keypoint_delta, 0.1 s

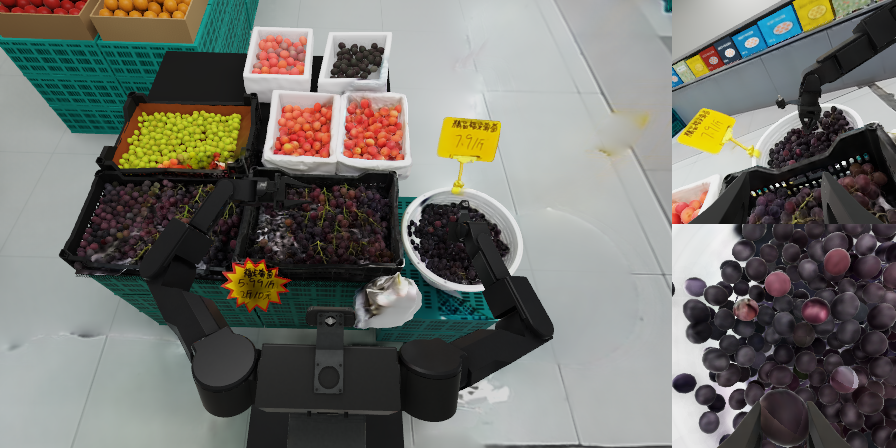R 441 1120 622, -5 90 44, 100 5 0, 23. L -60 845 591, 100 1 -2, -2 42 -91, 39. Camera 1181, 2 86 51, 100 -2 0

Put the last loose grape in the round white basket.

R501511499511502499502500498 L500500500500502496500498504
